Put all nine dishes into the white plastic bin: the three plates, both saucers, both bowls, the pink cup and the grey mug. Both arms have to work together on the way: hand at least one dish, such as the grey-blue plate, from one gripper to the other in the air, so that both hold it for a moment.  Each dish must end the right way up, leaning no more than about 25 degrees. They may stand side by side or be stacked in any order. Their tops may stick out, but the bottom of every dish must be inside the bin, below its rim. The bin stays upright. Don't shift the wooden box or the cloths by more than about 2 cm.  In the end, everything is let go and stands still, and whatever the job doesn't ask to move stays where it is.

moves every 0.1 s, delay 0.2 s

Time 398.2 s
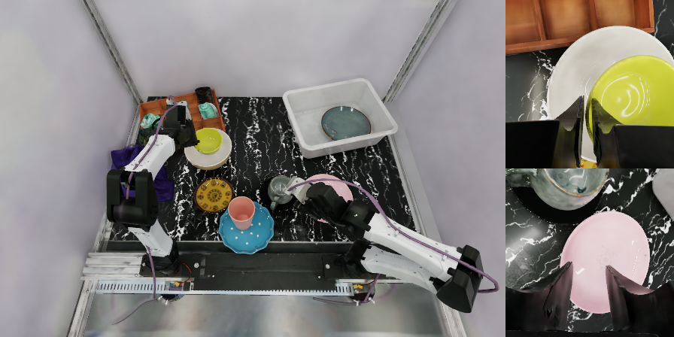C559 R548709348471570565556457571035 L444707410506573568598481512005

R514535480489502489500
R514534481489503489500
R514534481489503488500
R514534481490502488500
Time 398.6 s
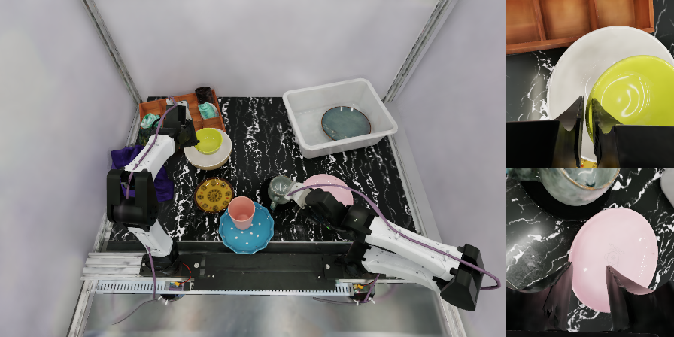C559 R548711345470570565556458572035 L444707410506573568598481512005

R515533482490502487500
R517531485490503487500
R517528487490503487500
R517528488490503487500
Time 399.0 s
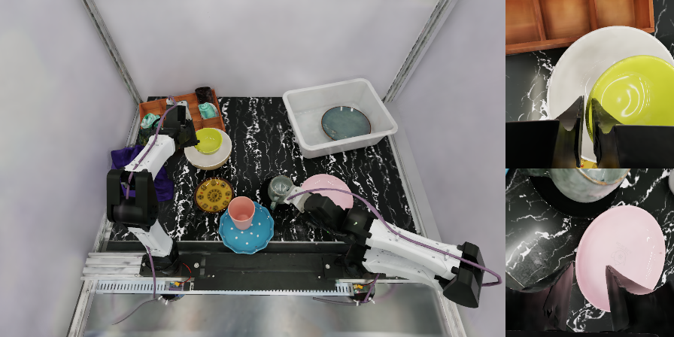C559 R547713343469570564555458572035 L444707410506573568598481512005

R517528488490503487500
R517528488490503487500
R517528488490503487500
R517526489491502487500
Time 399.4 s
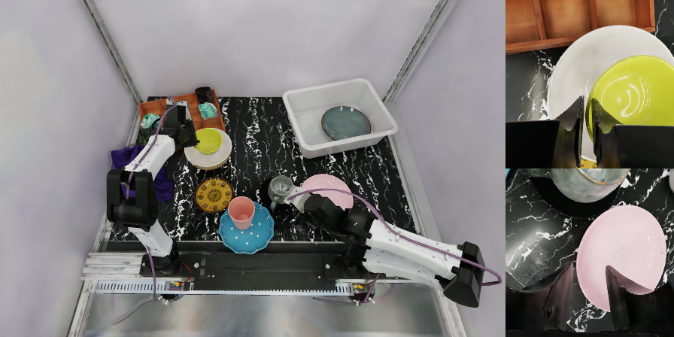C559 R547713343469570564556459572035 L443708410506573568598481512005

R515521491493501489500
R511514493495501492500
R506506496497500495500
R502500499
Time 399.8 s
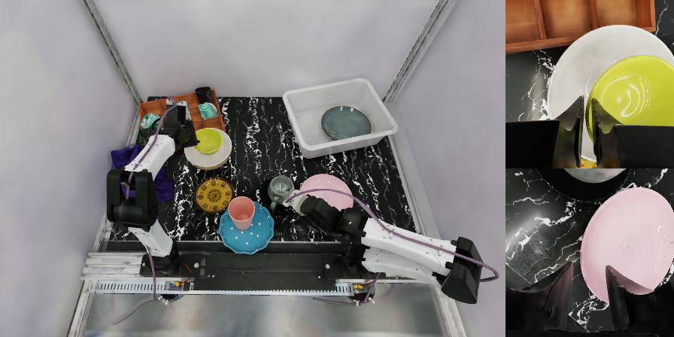C559 R550719340477577560554459574035 L443708410506574568598481512005

hold
R498497502
R497496502
R497496502
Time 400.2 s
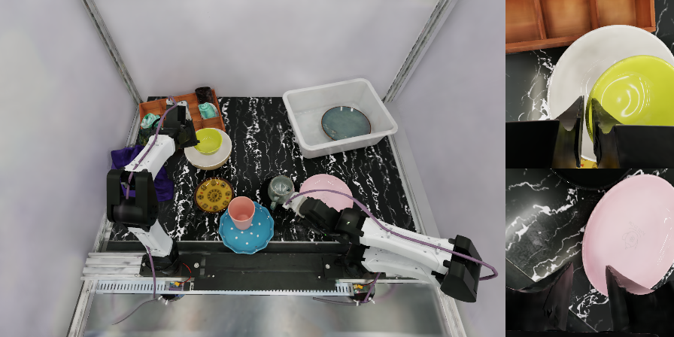C559 R552721339480579558552459575035 L443708410506574568597481512005

R497497502
R498497502
R497497502
R497496502
R497497502
R498497502
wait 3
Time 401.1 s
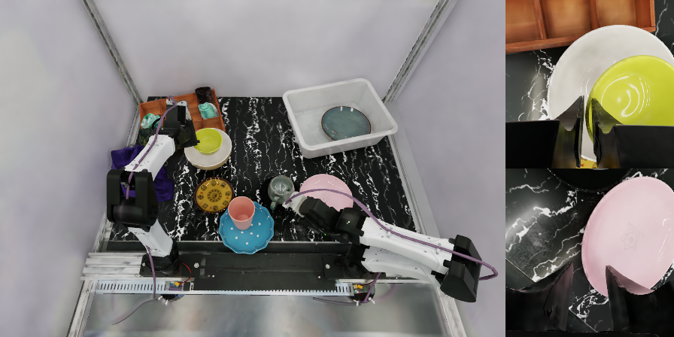C559 R552720339480579558553459574035 L443708410506573568597481512005

R497511503 L498513500500500499496
R495522506501500502500 L497527501501500497496
R497528507 L497539501501501497496
R502532506 L496551499500500496496
R504528507 L497549499499501496496
R503525508 L500544502499501497496
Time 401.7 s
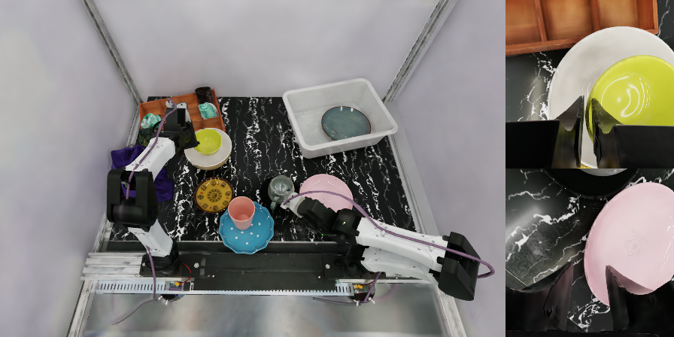C559 R551724341479578559553458574035 L443711410506572569597480512005

R504524506 L502534502499502497496
R503522505498498501500 L502526500499502498496
R502520503498497502495 L503521499498502498514
R502519502498497501495 L504521497497502498512
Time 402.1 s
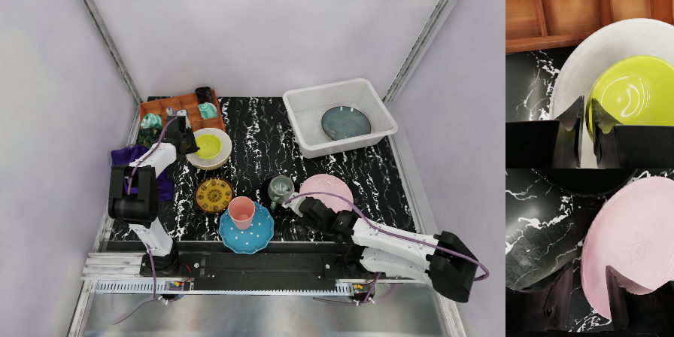C559 R553730344480577560554458573035 L442718411506571570597479512005

R502516499498497501488 L503522495496502498511
R501514497498498501492 L503525492494502499500
R501511496498498501487 L500514490493502499500
R502511495498499501492 L497503489493501499500
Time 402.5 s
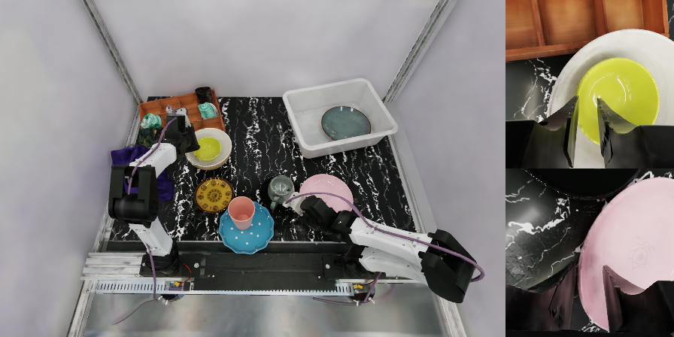C559 R553733346479577560554458573026 L442717413507568573597478511017

R503510495498499500478 L492490489490502500500
R504509496498500500483 L488478489488503500500
R504507497498500499491 L478477487483505501500
R503506496 L472486481476507502500
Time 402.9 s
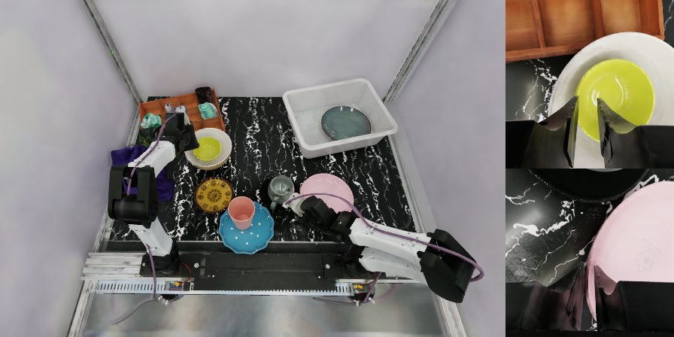C559 R552734346478577560553458574007 L442712414508569572597477512017

R502506495 L474505475474508502515
R502506495 L479523472473509502515
R502506495497499499496 L491542469474508500512
R502506495497499499496 L499546471477508500500
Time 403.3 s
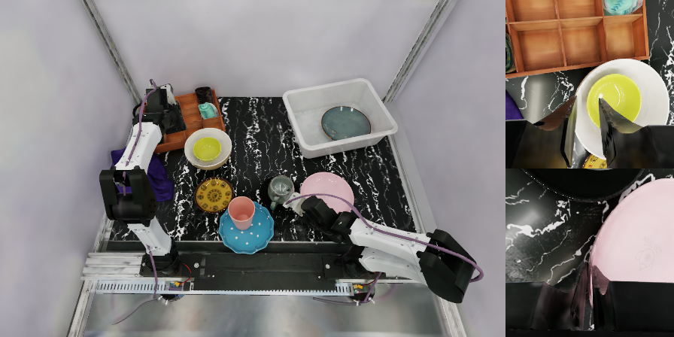C559 R553734346478576561554458573005 L433694417507571570597478513025

R502506494497499499496 L502539478482506499500
R502506494497499499496 L502532484487505499500
R502504494497499499496 L502529488489505499500
R502502494497499499496 L502529490489504499500
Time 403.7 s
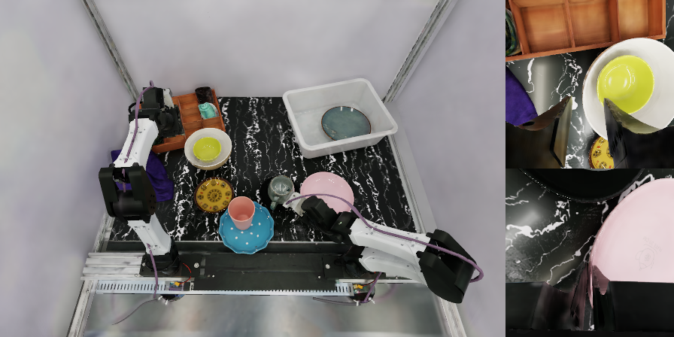C559 R553734347478576561554457573004 L431698412508579561597480512031

R509489494497499499496 L501527491490504500500
R516476494497499499496 L500520492493502500500
R515476494497499499496 L499509495497501500500
R510465496 L499501497
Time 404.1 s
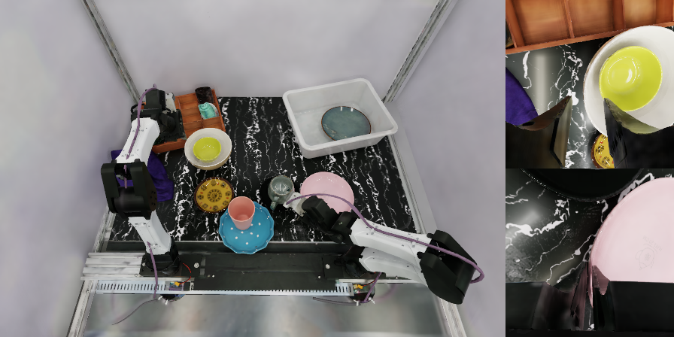C559 R554733346478577560554458573004 L432704410511583554598481510031

R504457499499499497497 L500500498
R501454503 L501501498
R502446508504501499497 L501500498
R506441511506503500497
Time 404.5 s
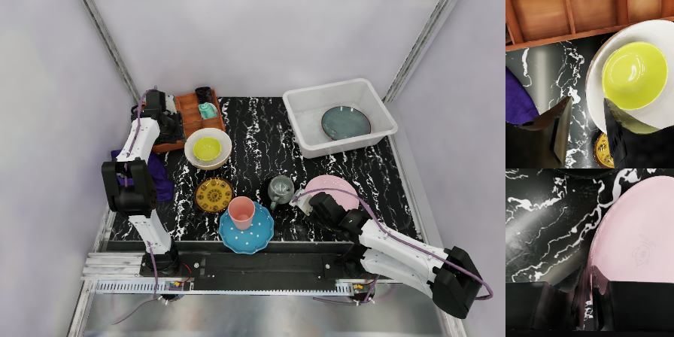C559 R557726343478581554553464577004 L431705410511584552598481510031

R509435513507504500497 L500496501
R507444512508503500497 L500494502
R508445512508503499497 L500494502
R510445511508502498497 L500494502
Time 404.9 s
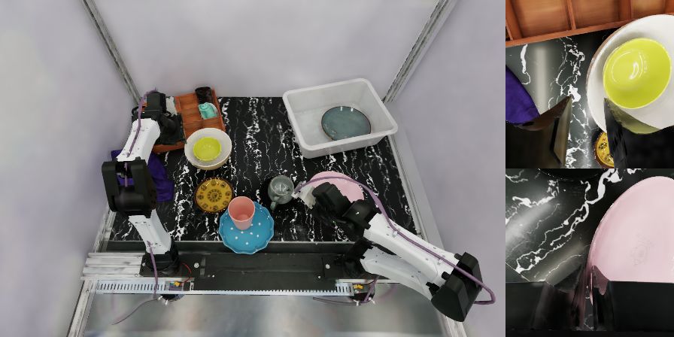C559 R558716344479582553555465576004 L431706409511585551598481510031

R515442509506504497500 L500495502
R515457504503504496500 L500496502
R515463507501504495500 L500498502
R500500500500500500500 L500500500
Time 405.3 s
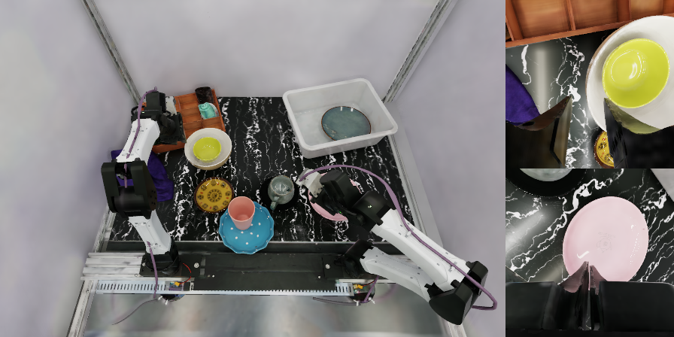C559 R559700348478577560558461571000 L431705409511584552598481510031

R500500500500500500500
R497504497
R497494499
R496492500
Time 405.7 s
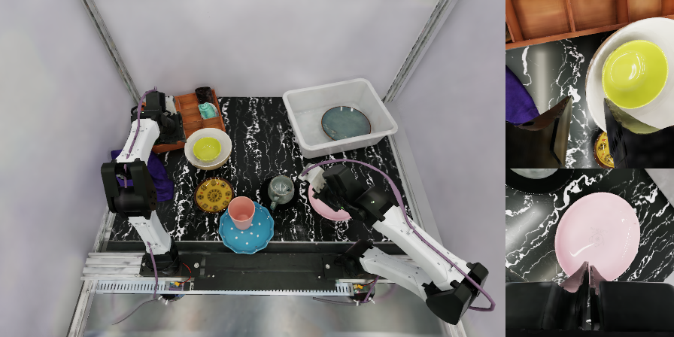C559 R561698349481578560559460570000 L431705409511584553598481510031

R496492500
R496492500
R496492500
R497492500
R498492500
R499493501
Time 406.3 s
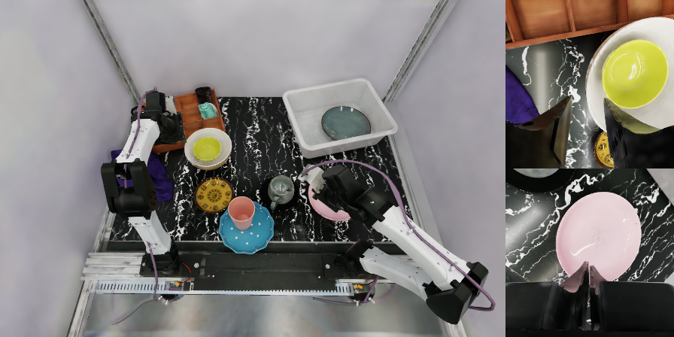C559 R560699348481578560559460571000 L431705409511584553598481510031

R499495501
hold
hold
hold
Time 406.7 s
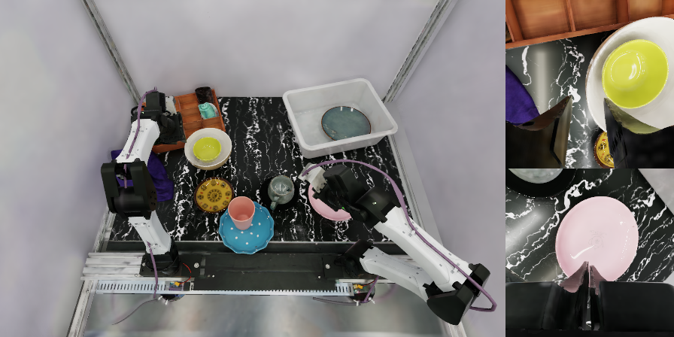C559 R560697349479576561559460570000 L431705409511584553598481510031

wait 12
R500514496501499498535
R500528493502498496535
R500541491503497495530
R502544492504499494500
R501532498505500496500
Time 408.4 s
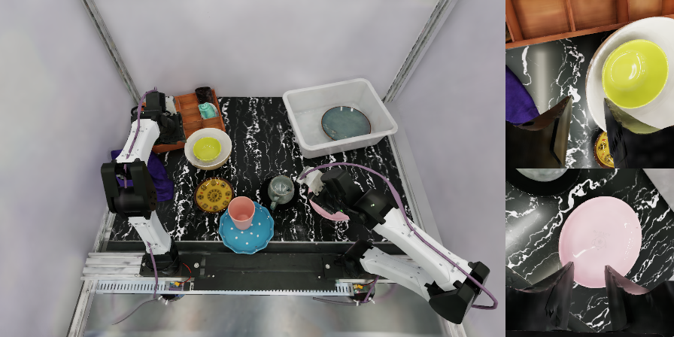C559 R559701347479577560556459572033 L431705409511584553598481510031

R499524502506501498500
R499519504506502499500
R500519503506502499500
R501517502505501499500
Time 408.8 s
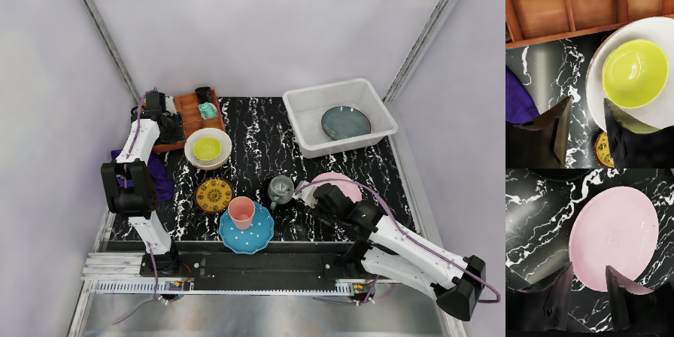C559 R559712344482578560551455573035 L431705409511584553598481510031

R501514502505501500500
R502510502504502500500
R501510502504502500500
R501512501503502499500
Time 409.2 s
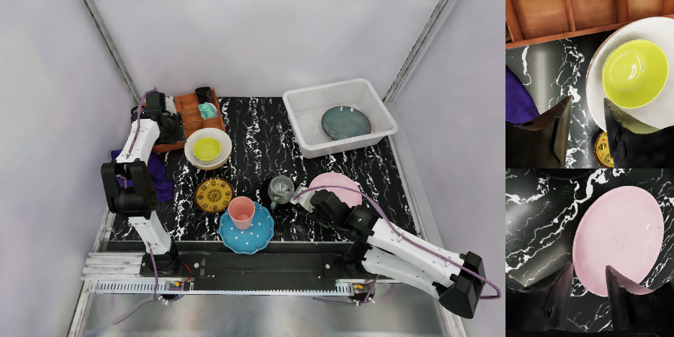C559 R559715343482577562550453573035 L431705409511584553598481510031

R502514501503501499500
R503514501
R503511502
R503507502
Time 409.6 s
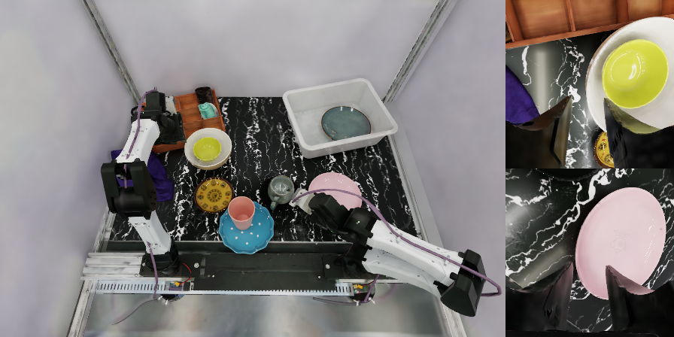C559 R558718343482576563549452572035 L431705409511584553598481510031

R502505502
R502505502
R503505502
R503505501
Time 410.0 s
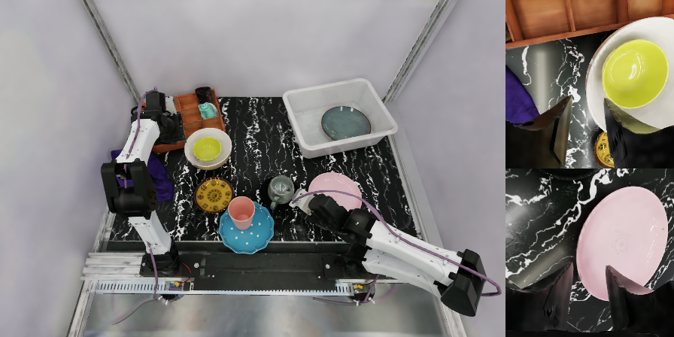C559 R558718343482576563549451572035 L431705409511584553598481510031

R503505501
R502502501
hold
hold
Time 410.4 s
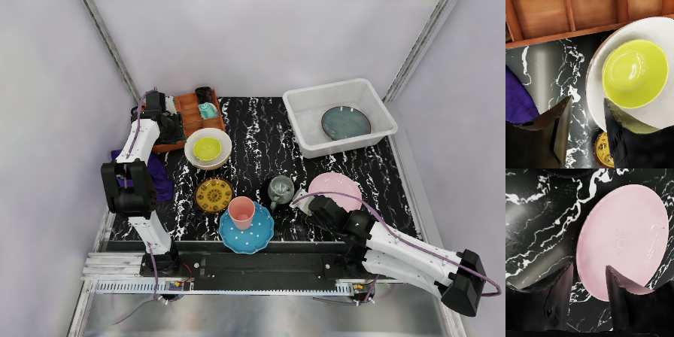C559 R559719343483575564550450571035 L431705409511584553598481510031

hold
hold
hold
R500513499
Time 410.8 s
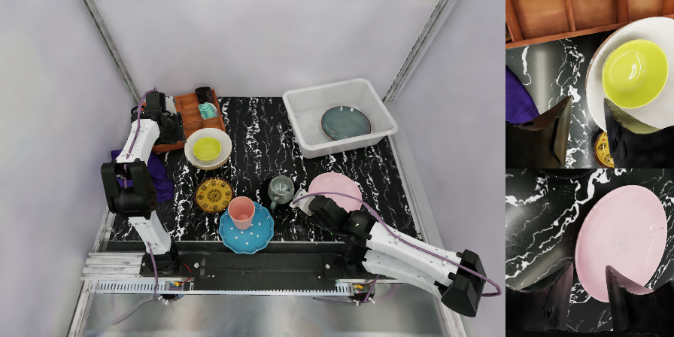C559 R559719343483574565550450571035 L431705409511584553598481510031

R500526498
R500524498
R499519501
R497512506
R500515509
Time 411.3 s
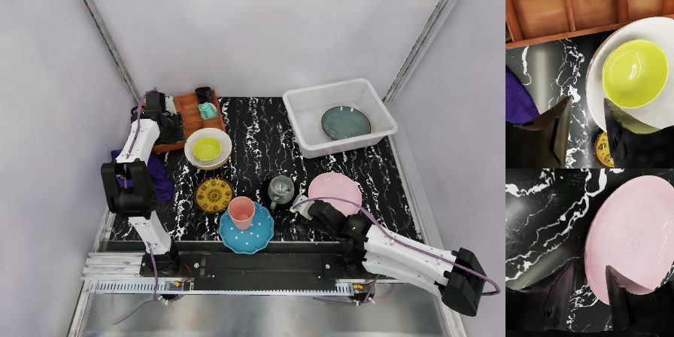C559 R560726342484575564549450571035 L431705409511584553598481510031

R503517510
R502511509
R498508509
R496507507500496501500
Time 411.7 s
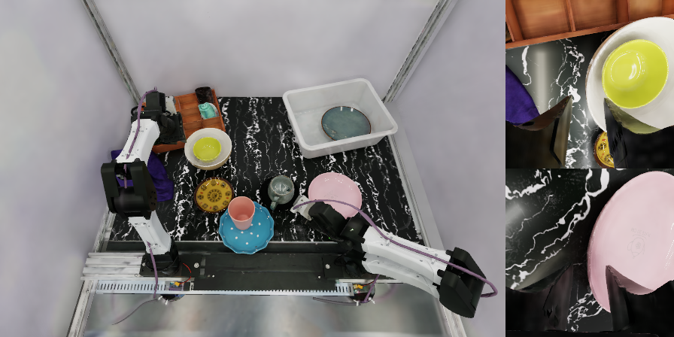C559 R562731344485574565552450569035 L431705409511584553598481510031

R498509506499497500500
R499508505499497500500
R499507506499497501495
R499507506499497501495
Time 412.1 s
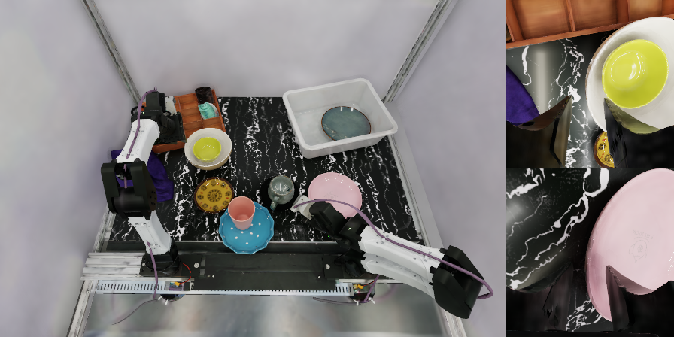C559 R562734346486575565552449569035 L431705409511584553598481510031

R499508504498496500500
R499507501498496500492
R499506500498496500492
R500506498497496499487
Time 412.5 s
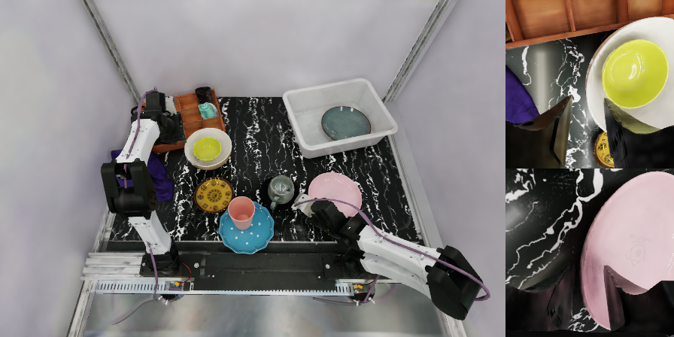C559 R562734348485573567553449568030 L431705409511584553598481510031

R500506497497497499491
R500506497497497498494
R500505497497497499500
R500504498497497499500
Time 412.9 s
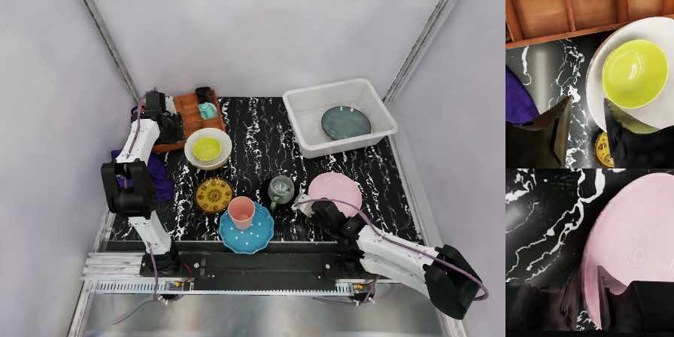C559 R562735348484573566552449568016 L431705409511584553598481510031

R500503498498498500500
R500503497
R500503497498499499485
R501503497498500499485
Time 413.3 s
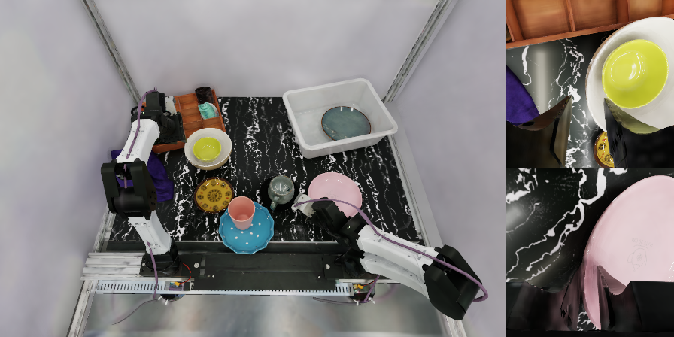C559 R562735348483573566551449570015 L431705409511584553598481510031

R501502498499500499491
R501501499499501500491
R501501499499501500491
hold
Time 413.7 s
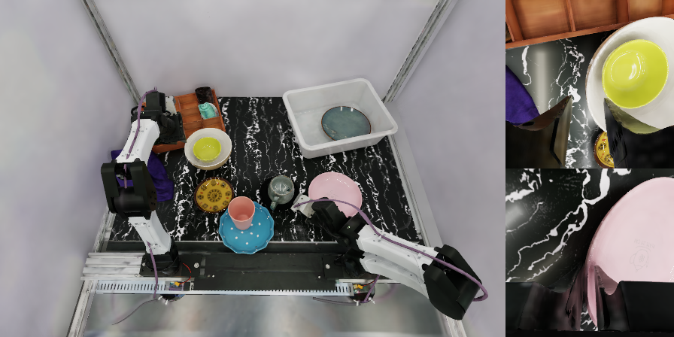C559 R562736348482574565550450571010 L431705409511584553598481510031

R501501499
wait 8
R501498499
R501496499
R501493499
R501490499
R502487498
R501483499
R500478500
R498474502
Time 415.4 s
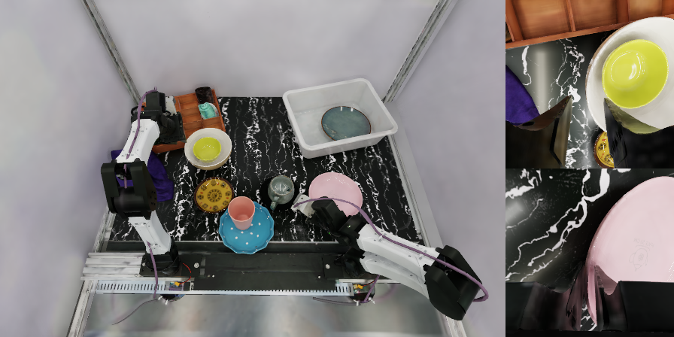C559 R563735347484576563549450572009 L431705409511584553598481510031

R497471503502501502492
R496469505503501503492
R495474505504500503493
R495479506504500503494
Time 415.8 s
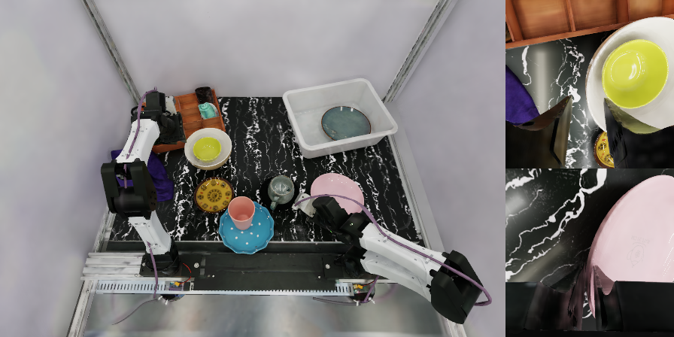C559 R564731346485578561548452573007 L431705409511584553598481510031

R494482508506500503494
R494482510506500504494
R493482510506500504494
R494482510506500504494
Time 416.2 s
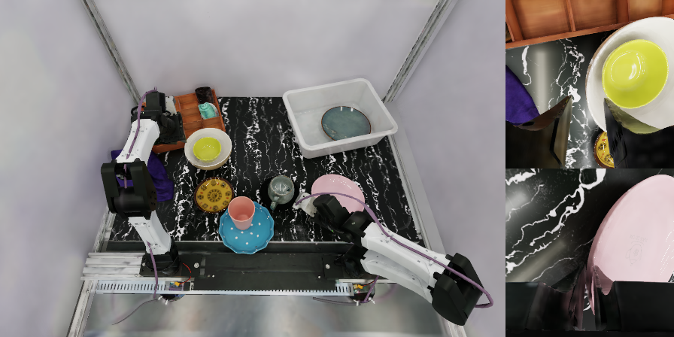C559 R564729345486579560548453574007 L431705409511584553598481510031

R493483510507500504494
R494484511507500503494
R495486512507500502494
R496488511506500501494
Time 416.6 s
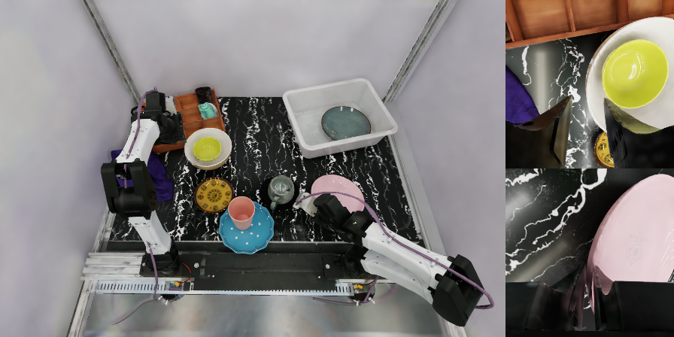C559 R563728344484579559549454574007 L431705409511584553598481510031

R497491509505500501494
R498494508505500500494
R499495507504500500494
R500496506504500499494
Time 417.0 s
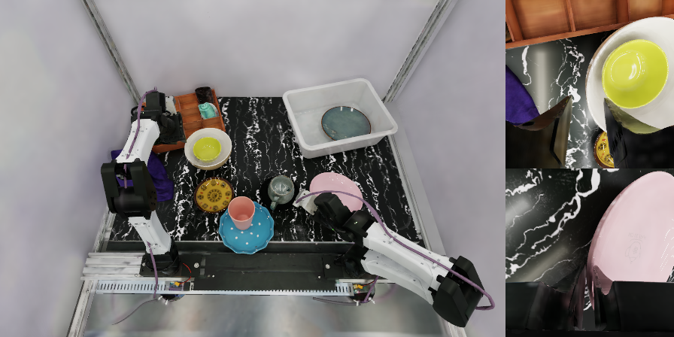C559 R562726345483577561550454573007 L431705409511584553598481510031

R501497504
R502499503
R502500501
hold
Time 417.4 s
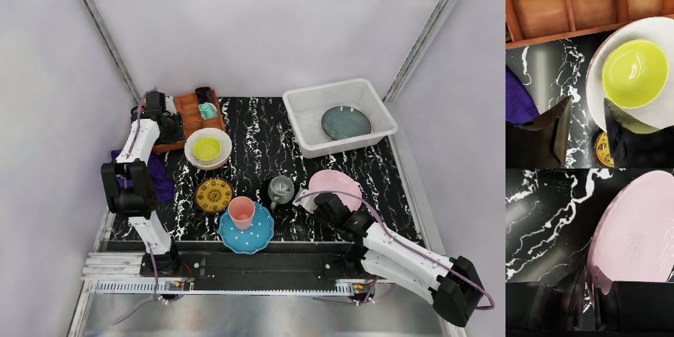C559 R562725347482575563550451572007 L431705409511584553598481510031

hold
R500502499
R500502499
R500502499
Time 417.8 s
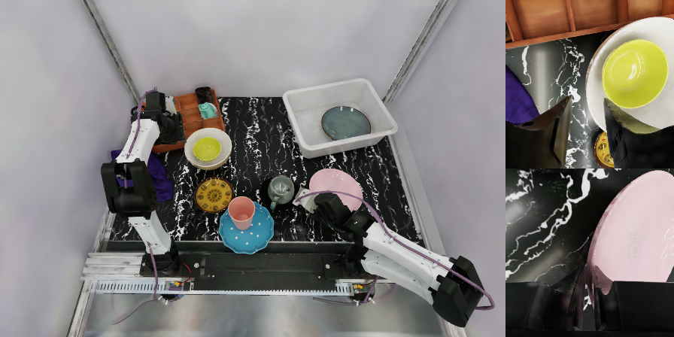C559 R562725347483575564550450571007 L431705409511584553598481510031

R501502499
R501502499
hold
R505478499499502500494
R509455500499503500494
R513433505499505500494
R516425509500505501494
R520433514497504499494
R520445516493503497494
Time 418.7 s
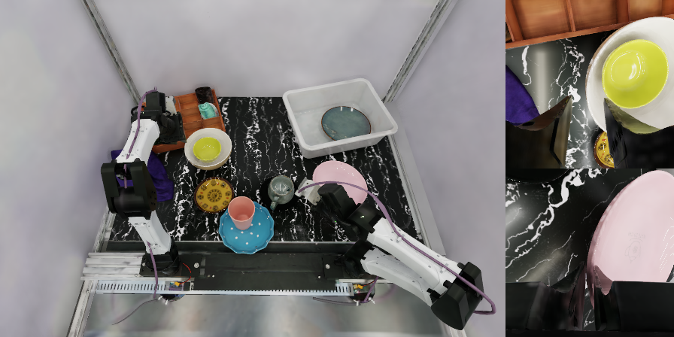C559 R564706352485571569556448565007 L431705409511584553598481510031

R515462517490500496494
R507472519491498498494
R502480520492496499494
R501478522494497501494
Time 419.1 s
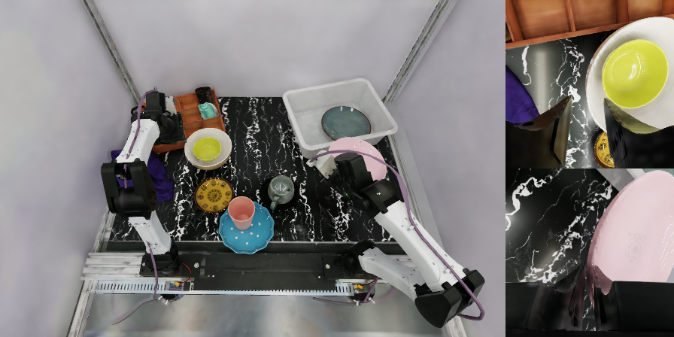C559 R571688362494572569560447560007 L431705409511584553598481510031

R500477528496498502494
R499478532497498503494
R499482534498498503494
R498484535498499503494
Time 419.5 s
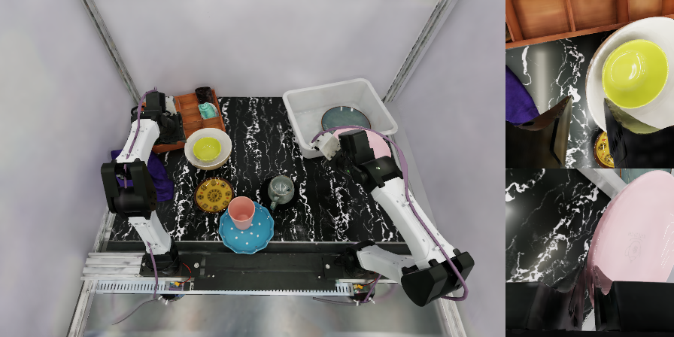C559 R573682370497574567561449560007 L431705409511584553598481510031

R498486537498499503494
R497486539499499504494
R497488540499500504494
R498489539500500504494
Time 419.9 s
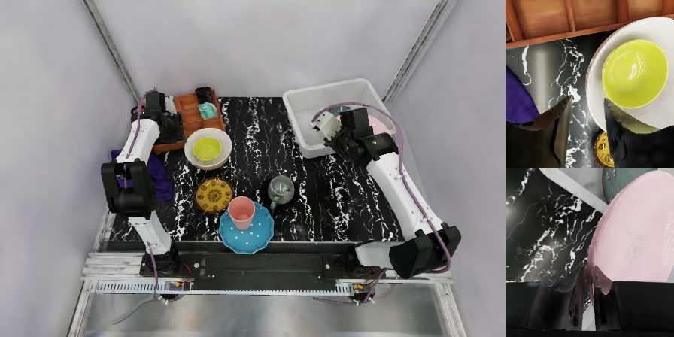C559 R574678383499575566563449559007 L431705409511584553598481510031

R497491540500500504494
R498492540500500504494
R498494541500500504494
R499496541500500504494
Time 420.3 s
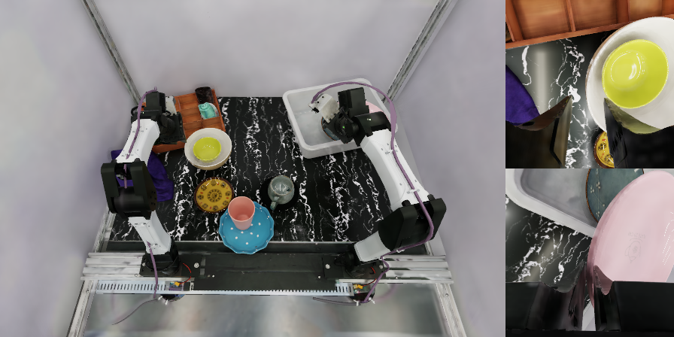C559 R575676397502576565565449557007 L431705409511584553598481510031

R499500539499501504494
R500502538499501504494
R500507537499501504494
R502511535500501504494
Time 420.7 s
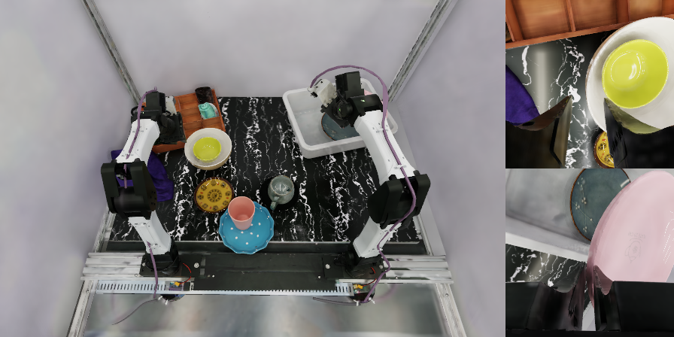C559 R576677412504575565567449554007 L431705409511584553598481510031

R503516532500502504494
R503518531501502504494
R502519532503502504494
R502520533505503504494
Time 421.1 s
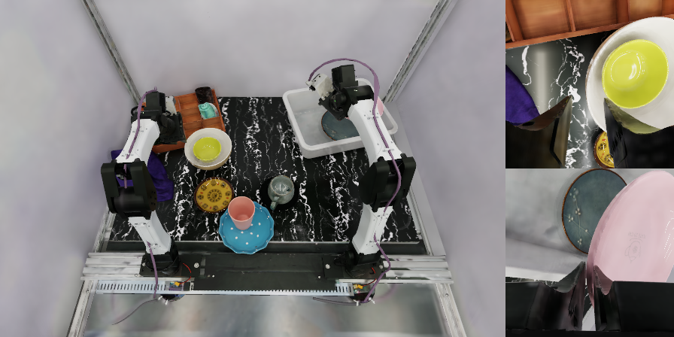C559 R577684423506578563568451554007 L431705409511584553598481510031

R502522529506503504494
R503524526506504505494
R505528522506504504494
R506532517504505504494
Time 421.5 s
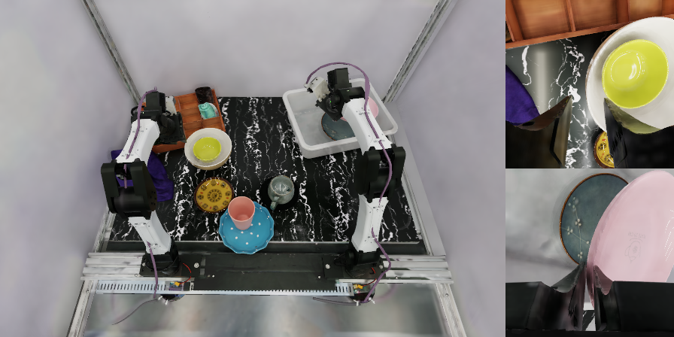C559 R578694431507579561569451554007 L431705409511584553598481510031

R505527511503504504494
R504525508503504504494
R503519506504503504494
R503515506504503503494
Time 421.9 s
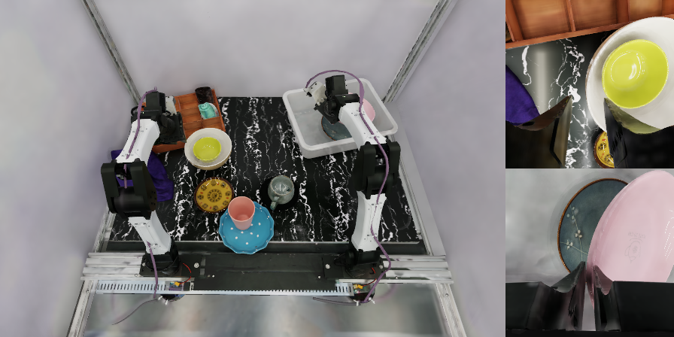C559 R579704435509578562571451551007 L431705409511584553598481510031

R503513506504503503494
R503509505504503503494
R503509503503503503494
R503509502502502503494
